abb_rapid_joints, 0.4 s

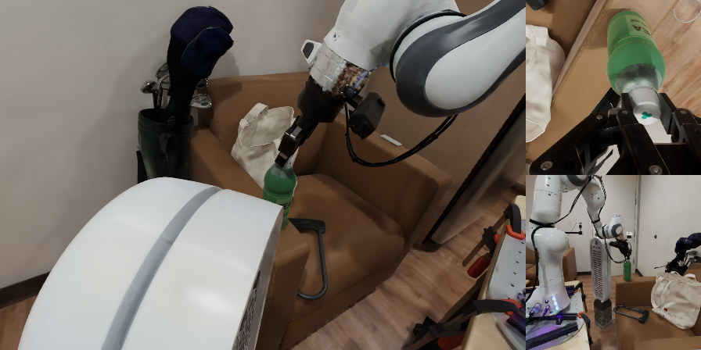R joints 39 15 -10 -131 -5 165 17, 540 293 202, 31 11 -94, -30 95 1, 29. Camera 268 662 483, 53 -61 -59, -70 -71 9
MoveAbsJ [38.6,14.9,-9.7,-130.6,-4.9,164.6,16.8], vmax, fine, tool0;
g_MoveTo 29.3;

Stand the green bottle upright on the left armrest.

MoveAbsJ [38.4,14.9,-9.5,-130.4,-4.4,164.3,16.6], vmax, fine, tool0;
g_MoveTo 0.4;
